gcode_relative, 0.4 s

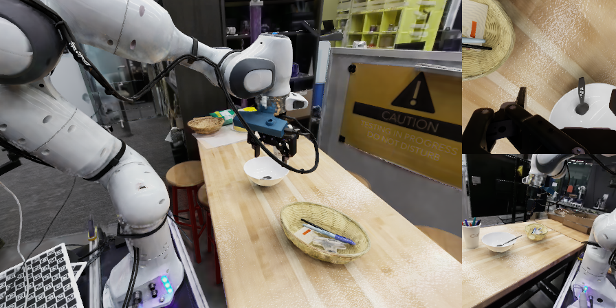R 384 -11 189, 5 8 -100, -41 91 5, 88. Camera 3 -513 543, 39 80 -46, 88 -47 -6

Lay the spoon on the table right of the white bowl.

G91 G1 X14.7 Y68.8 Z-12.2 A-2.0 B0.6 C10.5 S88.2
